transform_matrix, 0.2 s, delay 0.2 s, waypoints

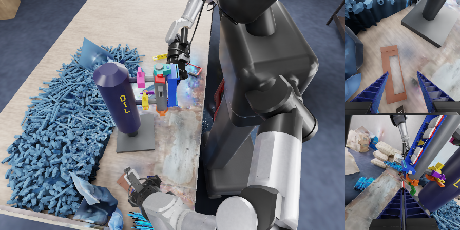R 250 -77 222, 9 99 -10, 90 -4 44, 6. L 398 278 58, 35 -53 -77, -78 -62 8, 73. Camera 278 469 887, -3 -53 -85, -100 5 0
right matrix: -0.435 0.896 0.091 0.250 0.134 -0.035 0.990 -0.077 0.890 0.443 -0.105 0.222; gripper: 0.006
left matrix: 0.519 -0.780 0.351 0.398 -0.573 -0.622 -0.534 0.278 0.634 0.076 -0.769 0.058; gripper: 0.073

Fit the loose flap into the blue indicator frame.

right matrix: -0.326 0.943 0.063 0.258 0.079 -0.040 0.996 -0.095 0.942 0.330 -0.062 0.270; gripper: 0.000
left matrix: 0.572 -0.684 0.454 0.420 -0.518 -0.730 -0.447 0.292 0.637 0.020 -0.771 0.048; gripper: 0.074
